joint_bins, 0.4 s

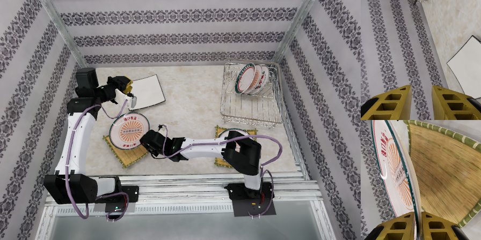R joints 69 110 71 2 13 98, 213 177 109, 47 65 -59, -33 -49 -80, 5. L joints 3 74 77 -35 37 109, 366 207 327, 69 -58 -43, -34 27 -90, 18. Camera -160 5 952, 49 0 -87, -2 -100 -1

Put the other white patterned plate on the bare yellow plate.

129 128 128 128 129 127 0 128 128 128 128 128 128 51
